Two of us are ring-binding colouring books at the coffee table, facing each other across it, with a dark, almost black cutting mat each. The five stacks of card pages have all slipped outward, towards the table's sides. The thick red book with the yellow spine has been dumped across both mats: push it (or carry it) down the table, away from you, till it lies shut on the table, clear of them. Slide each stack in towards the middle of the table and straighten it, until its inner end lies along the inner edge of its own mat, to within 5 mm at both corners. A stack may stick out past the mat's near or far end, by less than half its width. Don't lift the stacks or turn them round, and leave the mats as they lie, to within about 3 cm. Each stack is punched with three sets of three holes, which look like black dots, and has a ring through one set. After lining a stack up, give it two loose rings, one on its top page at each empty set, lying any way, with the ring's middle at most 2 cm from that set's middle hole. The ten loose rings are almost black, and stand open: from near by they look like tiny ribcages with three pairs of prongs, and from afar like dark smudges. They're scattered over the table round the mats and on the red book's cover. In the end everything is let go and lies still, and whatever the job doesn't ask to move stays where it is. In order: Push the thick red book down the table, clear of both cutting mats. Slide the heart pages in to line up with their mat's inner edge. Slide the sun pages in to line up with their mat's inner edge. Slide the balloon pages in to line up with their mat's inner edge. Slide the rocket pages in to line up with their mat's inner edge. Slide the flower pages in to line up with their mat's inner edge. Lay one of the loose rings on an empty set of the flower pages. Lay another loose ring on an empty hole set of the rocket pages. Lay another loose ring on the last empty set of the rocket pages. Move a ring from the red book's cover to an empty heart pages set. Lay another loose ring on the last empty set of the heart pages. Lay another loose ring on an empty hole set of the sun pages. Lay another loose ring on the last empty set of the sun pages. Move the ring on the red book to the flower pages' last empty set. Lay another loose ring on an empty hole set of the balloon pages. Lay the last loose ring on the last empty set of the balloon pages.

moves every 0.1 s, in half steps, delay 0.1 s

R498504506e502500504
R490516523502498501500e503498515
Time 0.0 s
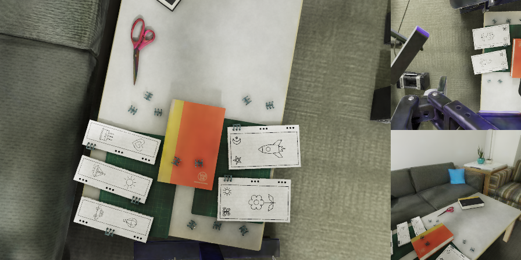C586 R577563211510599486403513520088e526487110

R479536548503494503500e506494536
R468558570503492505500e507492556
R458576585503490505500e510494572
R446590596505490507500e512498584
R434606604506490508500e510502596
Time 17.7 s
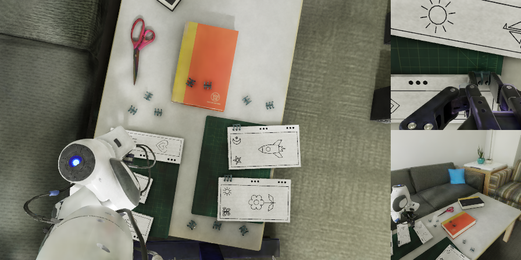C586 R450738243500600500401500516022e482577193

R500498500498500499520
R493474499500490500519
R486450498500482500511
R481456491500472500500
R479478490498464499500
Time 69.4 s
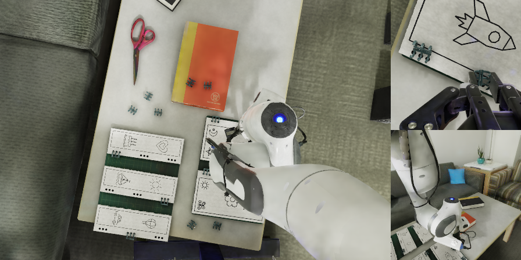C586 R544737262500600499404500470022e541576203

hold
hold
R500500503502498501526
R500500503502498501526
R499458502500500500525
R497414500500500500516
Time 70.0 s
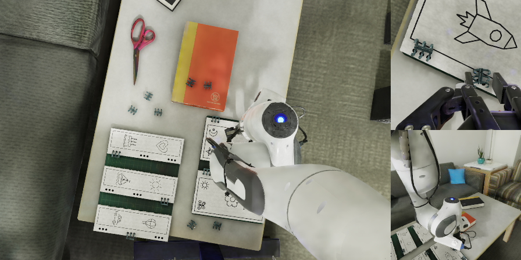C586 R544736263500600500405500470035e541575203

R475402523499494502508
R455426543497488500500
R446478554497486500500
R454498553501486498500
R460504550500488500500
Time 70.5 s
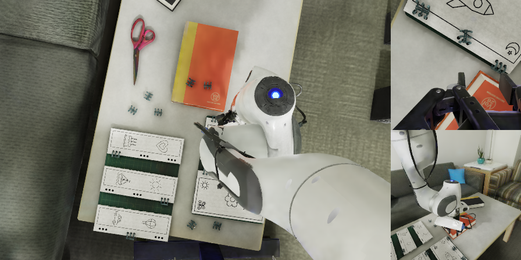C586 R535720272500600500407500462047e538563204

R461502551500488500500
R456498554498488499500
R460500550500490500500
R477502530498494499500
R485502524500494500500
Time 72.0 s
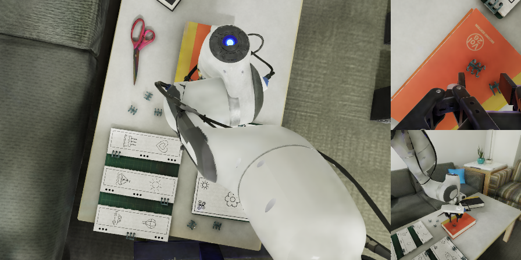C586 R517720293500600500415499447047e529578205

hold
hold
hold
R503516500500496500500
R503530500
R504534501500496500500
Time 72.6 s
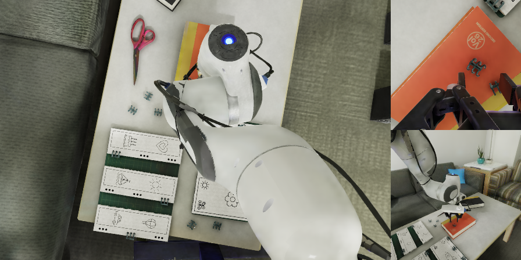C586 R517721293500600499416499446047e528580204

R503526503
R502514504
R500514503500498500500
R500514503
R502514501
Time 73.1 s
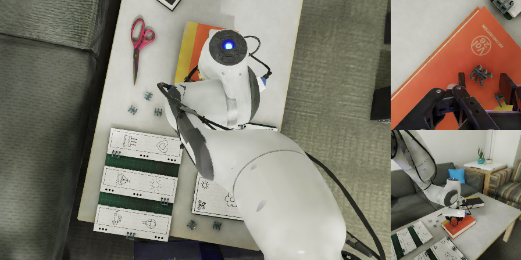C586 R518727293499600499417499444047e528588203

R500512503
R499514502
R499510502
hold
hold
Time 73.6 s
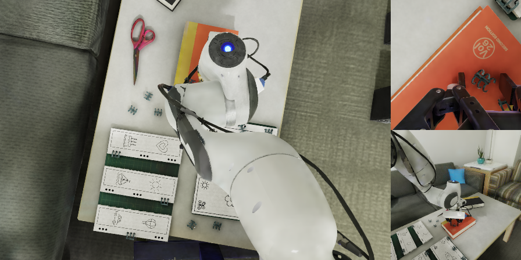C586 R518730293500600500417499444047e527592202

hold
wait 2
R500498500500498500461
R500498500500498500461
R500498500500500500464
R500500497500500500473
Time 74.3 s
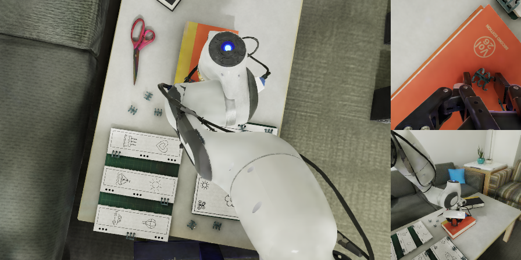C586 R518730294500600500417499444032e528590202

R492464482500504500479
R485430469500508500480
R478436446501510498480
R472474434501512498490
R469510431501512498490
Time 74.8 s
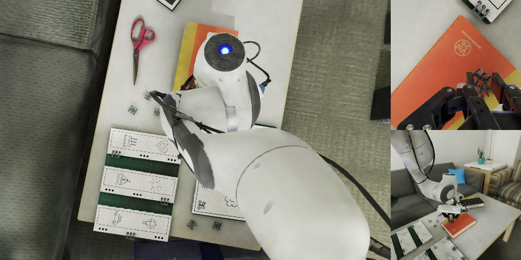C586 R514719286499600499414499449028e528572205

R470506437501512498490
R473490442501512498490
R473494440501512498490
R471502435501514498490
R471500438501514498490
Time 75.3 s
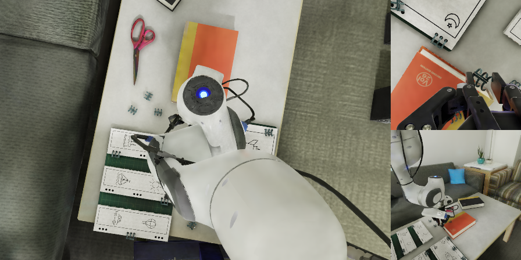C586 R506720269500600499408499460028e522562205

R470496440500512500490
R472496441502512501490
R473500440503512500490
R473500440501512498490
R469508441501514498490
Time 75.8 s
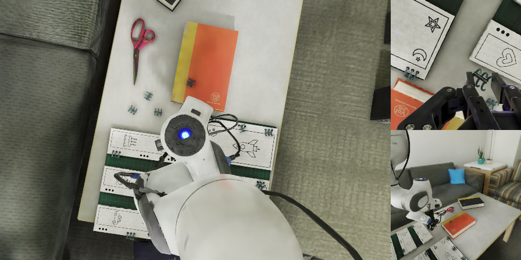C586 R499720254499600500404499470028e514557204

R470514445501516498490
R483518456501512498490
R488532477
R497540495
R498544499
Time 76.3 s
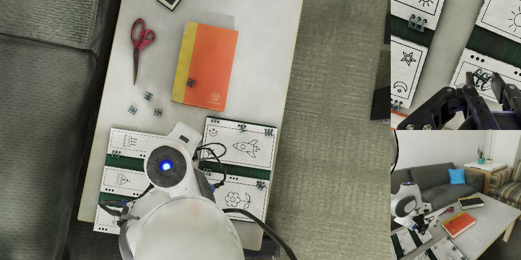C586 R492725241500600499402500481028e505558202

R497536500
R496526505
R499522507
R502520504
R500514503
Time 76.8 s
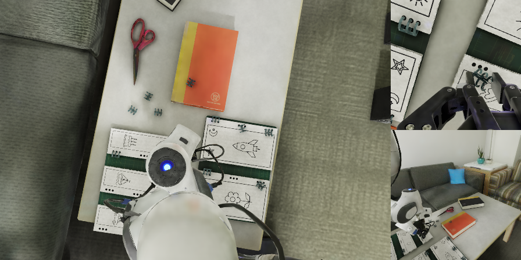C586 R492733241500600500402500481028e504566203

R500512503
R500514503
R500518503
R499516504
R499510504
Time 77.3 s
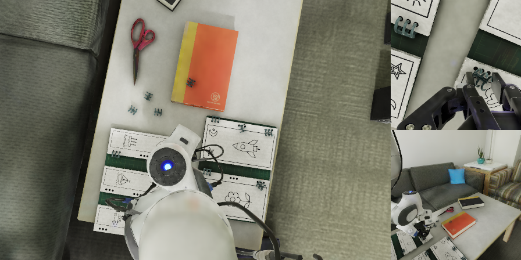C586 R492736240500600499402500481028e504569203

R500504503
hold
hold
R499502502500500500514
R499500502500500500514
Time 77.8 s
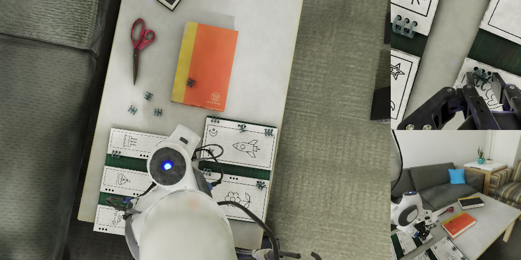C586 R492737241500600500402500481028e504569203

R495456512500500500514
R493414523500502500507
R488420542500510500500
R483464554497516500500
R478504563499516502500
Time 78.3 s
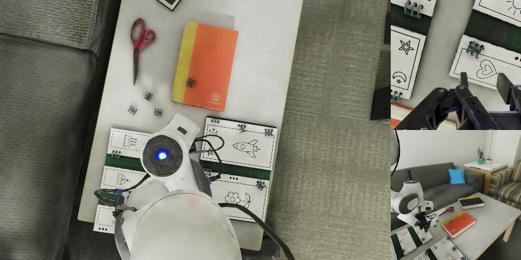C586 R490723248500600500401500486042e504559202

R486506544500510500500
R486496544500510500500
R483500554500514500500
R479502567500514500500
R484504549500510500500
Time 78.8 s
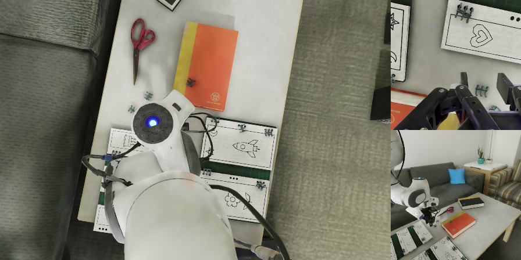C586 R485724262500600500400500498042e504564203

R490514533500508500500
R493520526500508500500
R493520526500506500500
R495514522500504500500
R496510517498504499500
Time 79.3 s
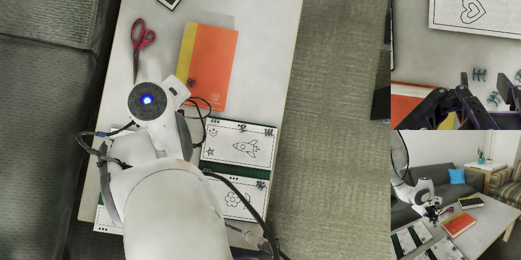C586 R483727270499600500400499505042e503572202

R497510516
R495510515501504498500
R497510513
R498508511
R498506511500504500500
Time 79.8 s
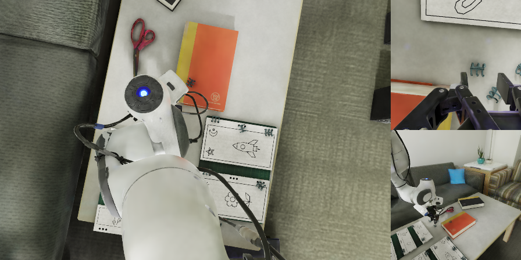C586 R481729273500600500400500507042e503576202

R501504508
R502502504
hold
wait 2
R502516501
R500530500
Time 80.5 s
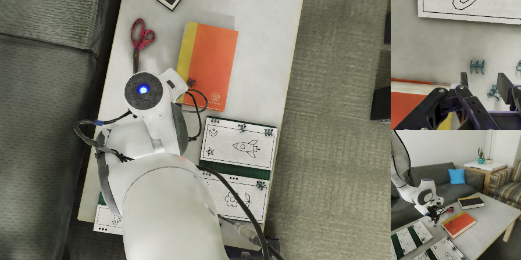C586 R481730275500600500400500509042e503579201

R500534500
R499526502500498500500
R500516503
R500514500
R500514500
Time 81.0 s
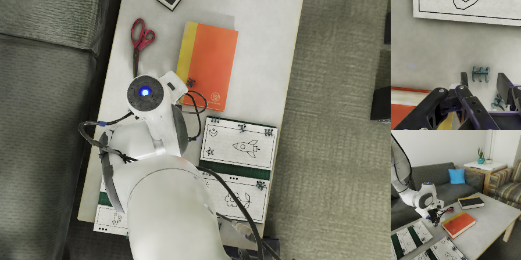C586 R481737274500600500400500508042e503586200

R500514503
R500514503
R500516500
R500508500
hold
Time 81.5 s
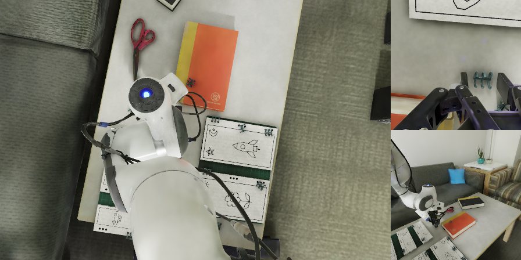C586 R482741274500600500400500508042e503590199

hold
hold
hold
R500500500500500500466
R500500500500500500466
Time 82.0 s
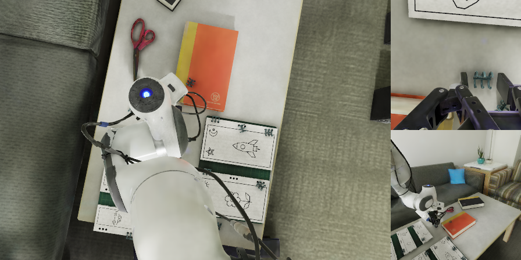C586 R481741274500600500400500508040e503590199

R500500500500500500470
R500498500500500500479
R500456500500500500487
R500414497500500500487
R489406464500494500488
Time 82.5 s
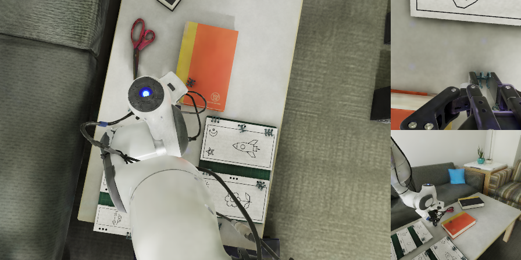C586 R481736275500600500400500508020e503586200

R480434428500488500490
R477484417503486500490
R480498428501488498490
R486498443501490498490
R484500442501490498490
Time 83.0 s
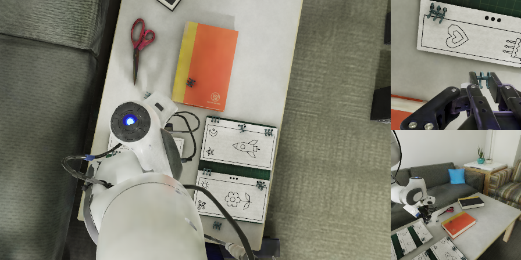C586 R476724259500600499400500497020e498565201

R484506436503488500490
R488508453501492498490
R494518471501494498490
R497524482
R496532480502496501490
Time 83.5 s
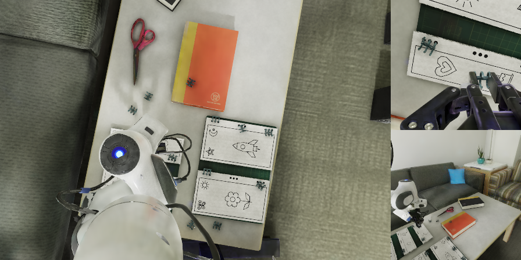C586 R472727246500600499401500489020e494563199

R497530492
R499524502
R499520507
R502520504
R500514503
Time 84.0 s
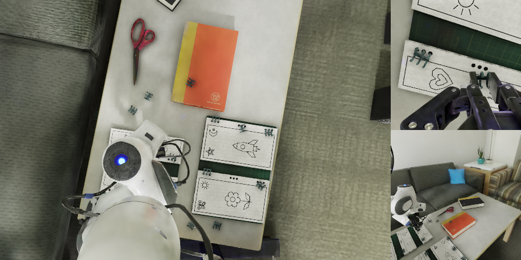C586 R471733243499600500401499488020e493569199

R502512504
R502512504
R502518501
R500516503
R502508504
